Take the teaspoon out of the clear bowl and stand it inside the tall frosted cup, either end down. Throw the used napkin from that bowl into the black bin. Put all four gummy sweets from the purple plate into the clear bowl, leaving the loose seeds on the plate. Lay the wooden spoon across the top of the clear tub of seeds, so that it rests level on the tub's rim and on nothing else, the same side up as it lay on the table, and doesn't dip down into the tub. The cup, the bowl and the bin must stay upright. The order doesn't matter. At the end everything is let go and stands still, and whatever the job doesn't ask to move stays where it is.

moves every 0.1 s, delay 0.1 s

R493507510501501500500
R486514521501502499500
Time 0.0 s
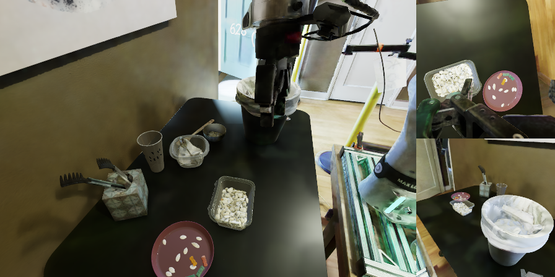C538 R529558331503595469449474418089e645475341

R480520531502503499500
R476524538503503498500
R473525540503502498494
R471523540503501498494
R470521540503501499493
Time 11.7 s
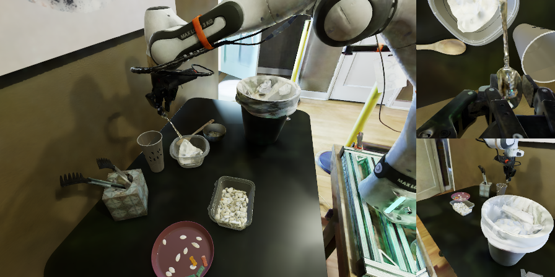C538 R449599421484598508439496421035e568513371

R480454480515483516490
R477458479513484516490
R474462477512484516490
R474477477510487512490
R475489478508490509490
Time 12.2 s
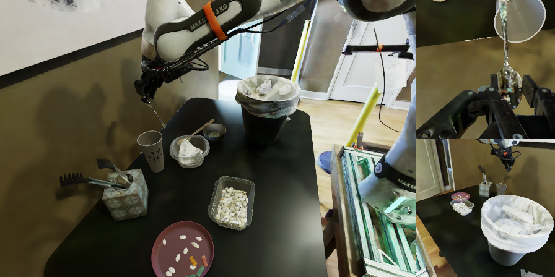C538 R438582415460590517456497410035e574502365

R477498481506493505490
R483507486504495503490
R486512491503497502490
R488515495503498501490
R489516497503498501490
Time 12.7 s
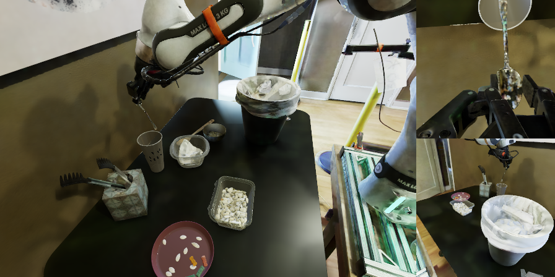C538 R434581410454587517461498408035e574502364

R490514496503498501490
R490513496503498501490
R490512495503498501490
R490511495503499501490
R491508496
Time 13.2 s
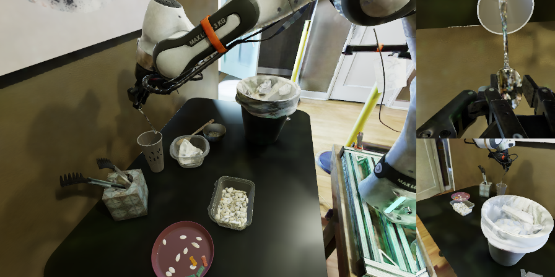C538 R432586409454587517462498408035e572504364

R491505496
R492503497
R492502498
R492502498
R492502498
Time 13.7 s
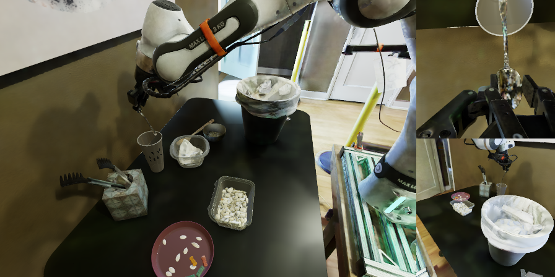C538 R432587409454587517462498408035e571505364

R493502498
R494502498
R495500500
R496499501
R498498501
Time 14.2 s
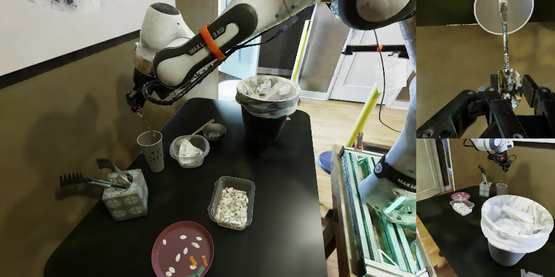C538 R431588408453586519463500407035e571506364

R499499501
hold
hold
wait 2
R502514500
R502528500
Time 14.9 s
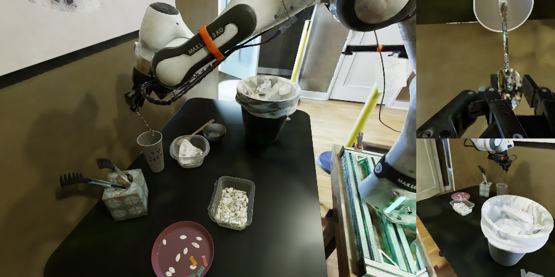C538 R430588408452586519462500407035e570507364

R502540500
R502547499
R503549499
R504548499
R505546499
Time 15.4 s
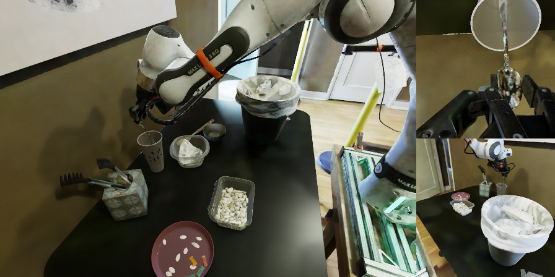C538 R430603408453586519462500407035e567512365

R505542500
R505530500
R504524501
R504519501
R503517502
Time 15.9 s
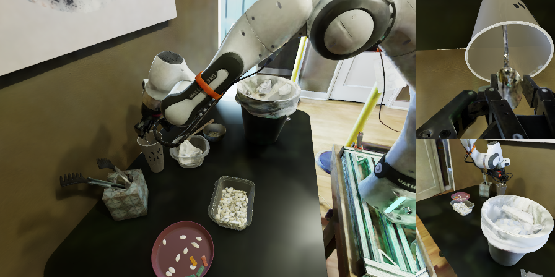C538 R430617407453586519462500407035e563518366

R503516502
R503512502
R502510502
R501508502
R501508503
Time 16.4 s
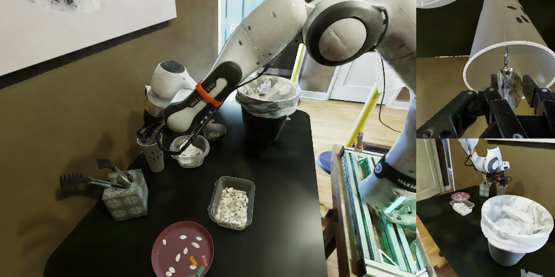C538 R431623407453587518462499407035e562521366

R501508503
R500508503
R500506503
R500503503
R499500503
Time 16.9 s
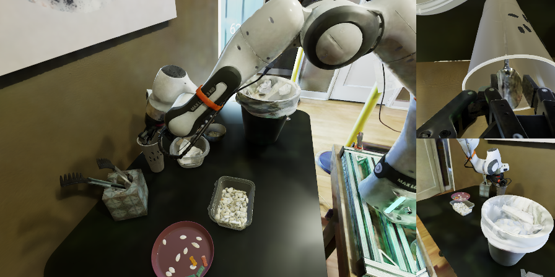C538 R431626407454587518462499407035e561523366

R499498503
R499498503
R500498503
R500499502
hold
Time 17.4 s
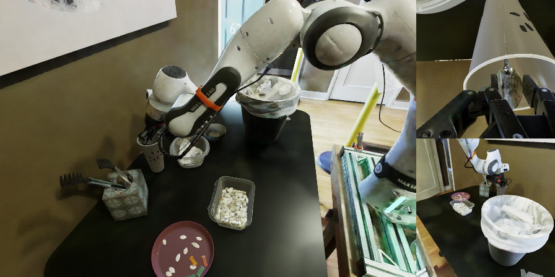C538 R431626408453586519462500407035e561523366

hold
hold
hold
R501500499500499499514
R501500500499499499507
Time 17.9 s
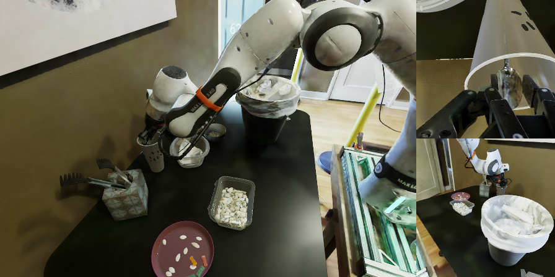C538 R431626408453586519462500407035e561523366

R501500500499500499507
hold
hold
hold
hold
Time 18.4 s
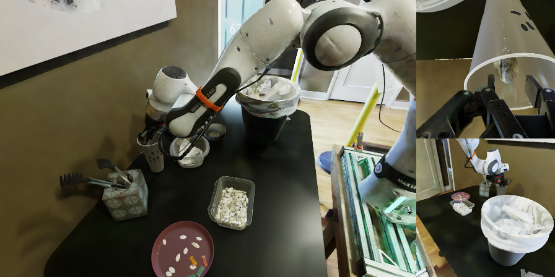C538 R431626408453586519462500407041e561523366

hold
hold
hold
hold
hold
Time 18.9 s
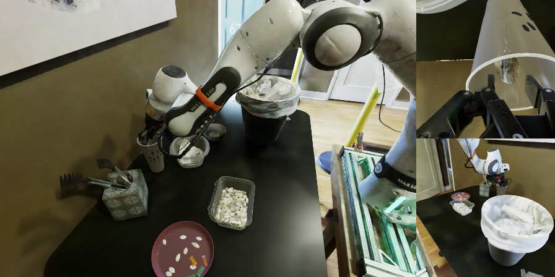C538 R431626408453586519462500408041e561523366

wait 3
R504490499
R507479498
R510457498
R515439498
R531448501498503495506
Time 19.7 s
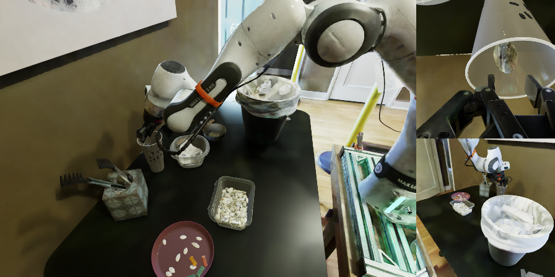C538 R430620408452586519462499408041e562520366

R547465504496507490506
R558487506494511487509
R562502508492515486505
R561511508491517486513
R559514507490518486510
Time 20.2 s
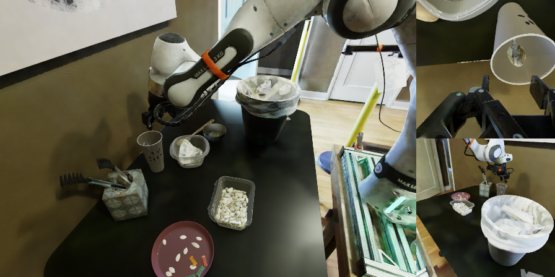C538 R443610412466592518454500411054e569509365

R556515507490518487507
R554515508490519487500
R552517508489519488500
R549520508489519488500
R535514505492514492500
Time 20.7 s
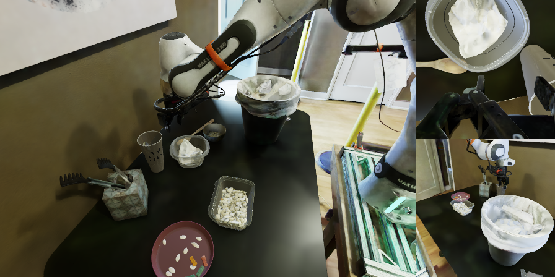C538 R461617416487598511438501422063e571506367

R528517504493514493500
R522520503493513494500
R520523503493513494500
R512519504495510496500
R505518504497508498500
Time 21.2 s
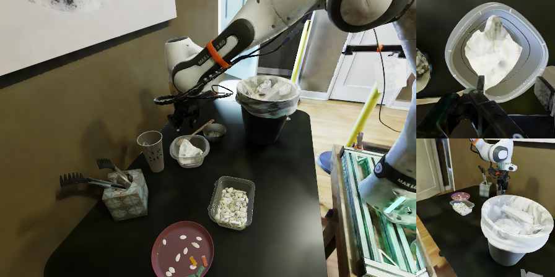C538 R472623417498600502428500430063e571507369

R499517503498507499500
R497516501499506500500
R496515501499505500500
R496514502500505500500
R496513503500505501500
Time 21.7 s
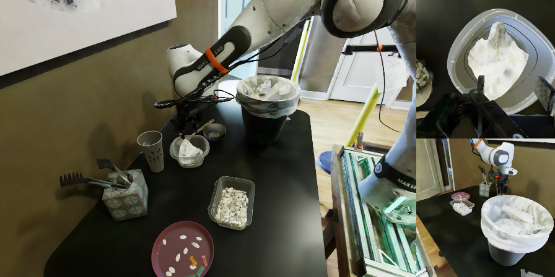C538 R474628418500600500426500432063e570510371

R495513503500505501500
R495513503500505501500
R494510504500504501500
R494508504500504502500
R494505504500504502500
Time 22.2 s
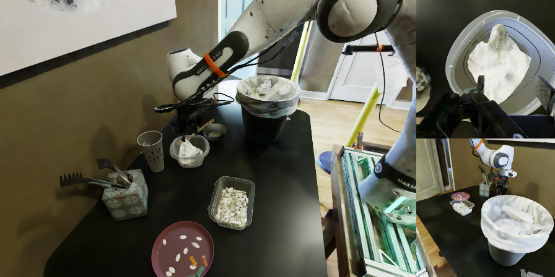C538 R474631417502600500426501433063e569511371

R495504503501504502500
R495503503501504502500
R495503503501504502500
R495503503501503502500
R496503503
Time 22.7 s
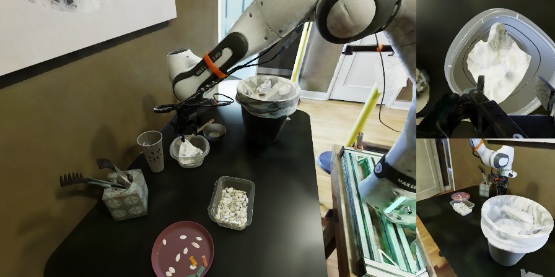C538 R474632418501600500425500434063e569512371

R498502502
R499501502
hold
hold
hold
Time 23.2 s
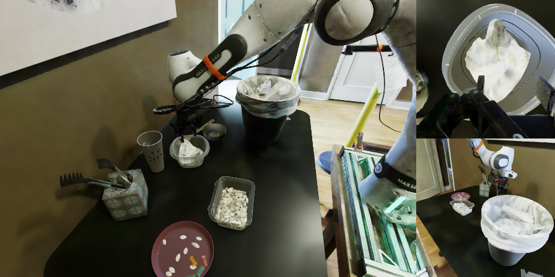C538 R472633418500600500424500435063e568513371

hold
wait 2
R499514499
R498528500
R497540501500499500500
R496548502
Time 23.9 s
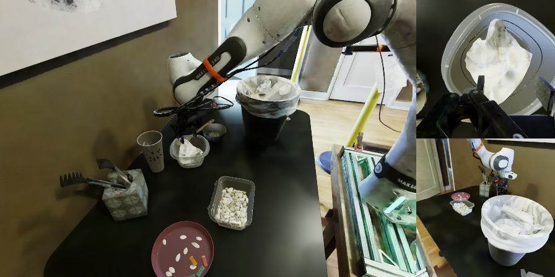C538 R473636418500600500424500436063e567515372

R495547502
R495542502
R495533501
R495520501
R496515500
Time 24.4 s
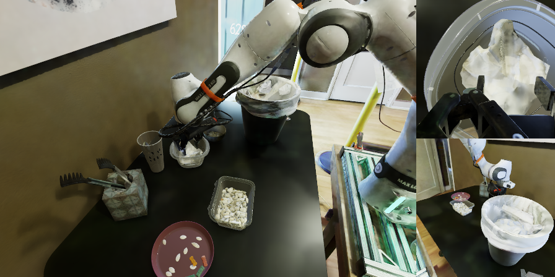C538 R473652419501600501423501436063e563524373

R497512499
R498511499
R499510499
R499509498
R499509498
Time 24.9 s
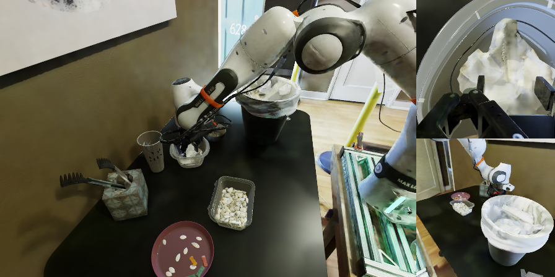C538 R473656419500600501423501436063e562527373

R499509498
R500510498
R499509498
R499506498
R498503498
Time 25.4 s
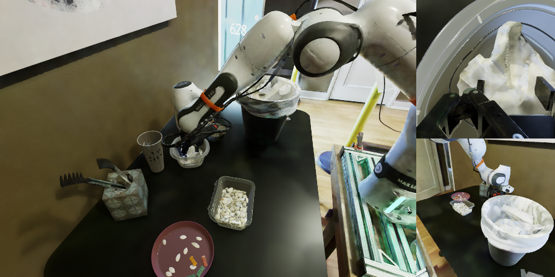C538 R473660419501600501423501436063e561528373

R498501498499498501460
R498500498498498501460
R498501498498498501460
R498501498498498500460
R499501499499499500460
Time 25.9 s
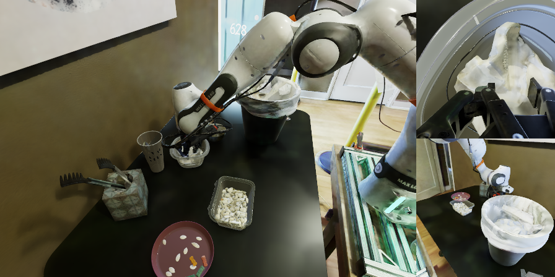C538 R473660418500600501424501435040e561529374

R500501500499499500461
R501501500499499500461
R501500500500499500461
hold
hold
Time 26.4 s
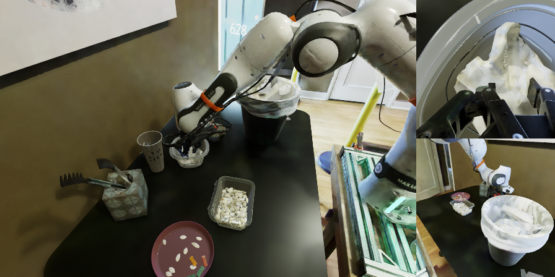C538 R473660418500600500425500434040e561529374

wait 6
R503490499
R504480498
R505457498
R506435497
R512418498
R519410498
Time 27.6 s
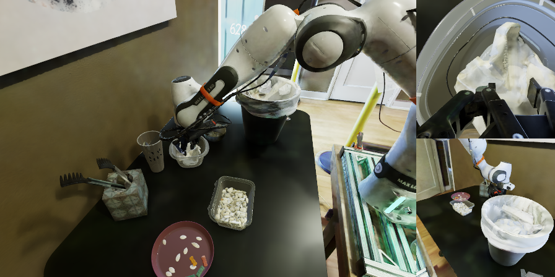C538 R471655419498600500425499434040e562526374

R522432497500501497490
R530437501500501497490
R537440504500501497490
R543436509500501497490
R548430512500501497490
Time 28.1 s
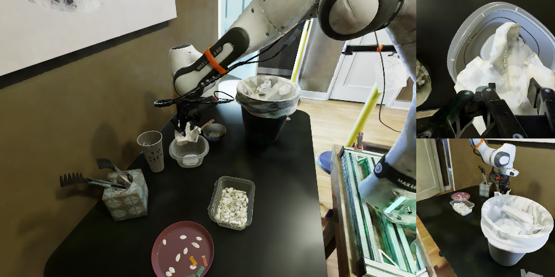C538 R473627420497600500424498435040e571509371

R552430514
R555432514
R557441514
R557448514
R555457513
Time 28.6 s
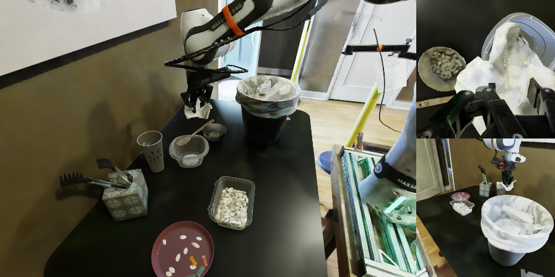C538 R486603427498600499423498436040e583495370

R553463512501500497490
R551468512
R551471512
R551474513
R552475514501501498490
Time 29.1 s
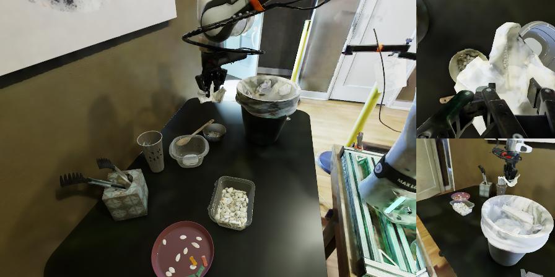C538 R500591434498600499423498436040e594487368

R553477515
R554478515
R555481515
R555482514
R555485514
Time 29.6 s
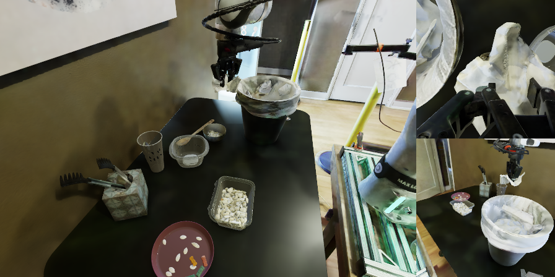C538 R513585441498600499422498437040e602483367

R555487514
R555490514
R555492514501501498490
R554495514
R554497514
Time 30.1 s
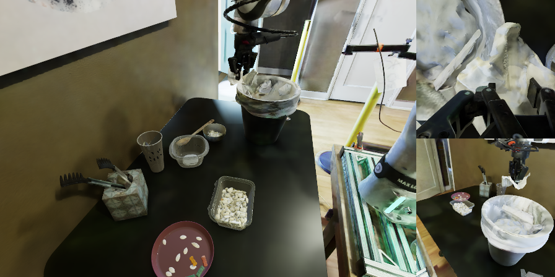C538 R531581449499600499422498438040e610480367

R553500515
R552502515
R550506516
R548508516
R545514516
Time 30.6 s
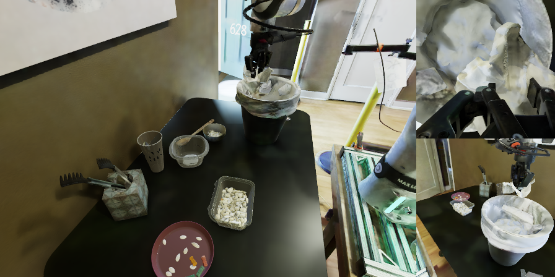C538 R546583456500600498421499439040e615478367

R543519515
R531528510
R521534505
R511528502
R505528501
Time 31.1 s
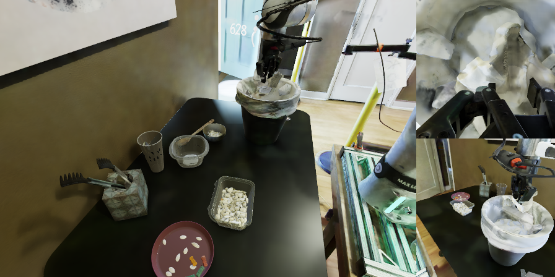C538 R559592461500600499421499438040e617478368

R503525501
R502524501
R501521501
R501514500
R501511500
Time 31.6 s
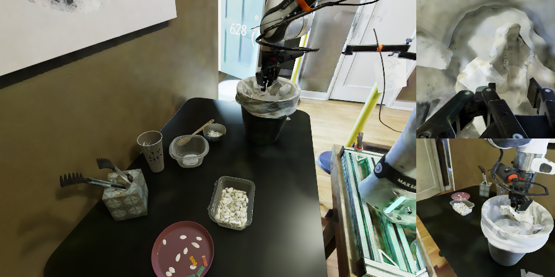C538 R560600461501600499422501438040e613480371

R501509500
R501509500
R501510500
R501510500
R501511500
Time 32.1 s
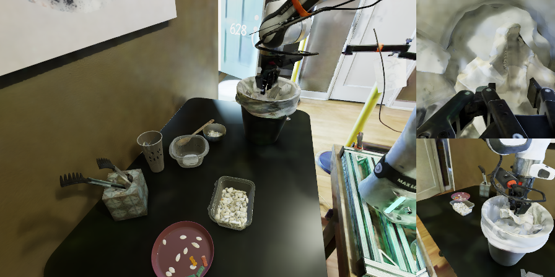C538 R560604462501600500422501438040e612481372

R501508500
R501505500501500502527
R500502500501500502527
R500501499500500502527
R501500499500501502519
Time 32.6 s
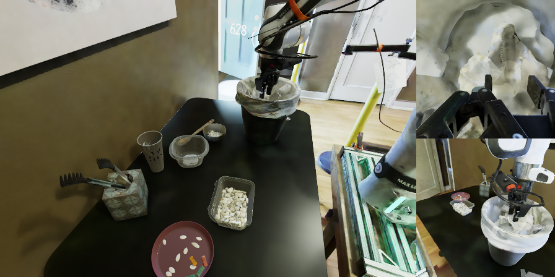C538 R560607462501600500422501438051e611481373

R501500499500501502510
hold
hold
hold
R500498498
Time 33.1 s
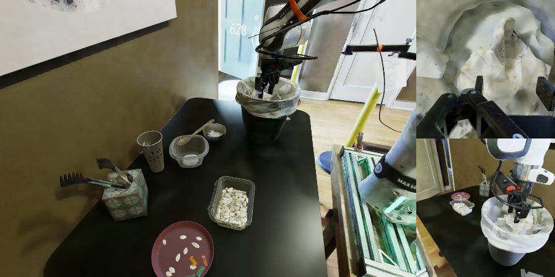C538 R560607462500600500421500438066e611481373

R500498498
R500497499
R500498499
R500498499
hold
hold
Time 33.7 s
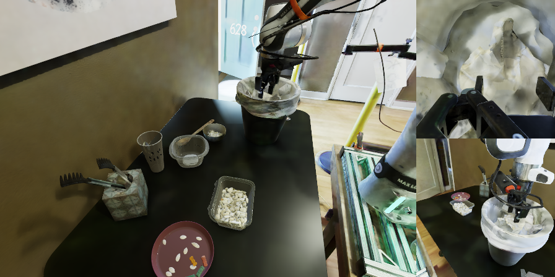C538 R560607462499600500421499438066e611481372

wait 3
R502491498
R504481495
R503459491
R504439488
R498438479
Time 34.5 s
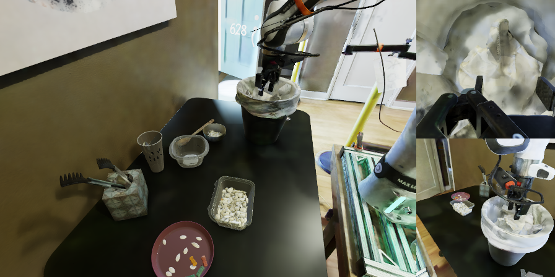C538 R560604461498600500421498438066e613480371

R492444471
R486462464501501496494
R484478460501502496494
R484492458501502495494
R485499458501502495500
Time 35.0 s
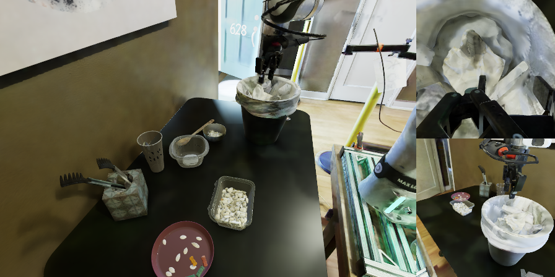C538 R555584451496600499423496436060e624475362

R486502459501502496500
R486503459501503496500
R485504461502503496500
R485505462502503497500
R484507462502503497494
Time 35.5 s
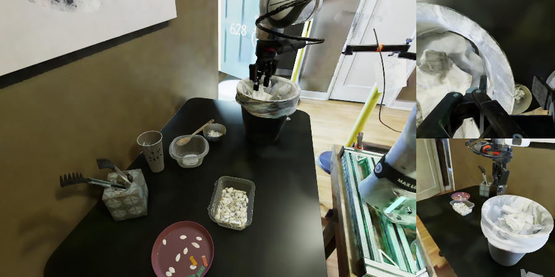C538 R546585433498600498423497436058e627474357

R483508463503503498494
R482509464503503498493
R481510464503503498500
R481511465503503498500
R481512465503503499500
